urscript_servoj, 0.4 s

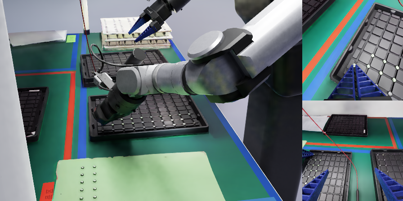R joints 34 -45 -33 -140 -61 50 -89, 328 -386 230, 81 11 -58, 12 -99 -2, 103. L joints -62 22 -73 -68 53 28 81, 454 -118 38, 36 -61 -71, -86 -52 0, 7. Camera 467 914 616, -14 -89 -44, -99 15 0
servoj([0.5924, -0.7896, -0.5729, -2.4397, -1.0665, 0.8663, -1.5454]) # right
rq_move(0) # right
servoj([-1.0892, 0.3828, -1.2723, -1.1835, 0.9175, 0.4933, 1.4136]) # left
rq_move(238) # left

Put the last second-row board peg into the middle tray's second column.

servoj([-1.0992, 0.3312, -1.2769, -1.1206, 0.9216, 0.4807, 1.4230]) # left
rq_move(255) # left
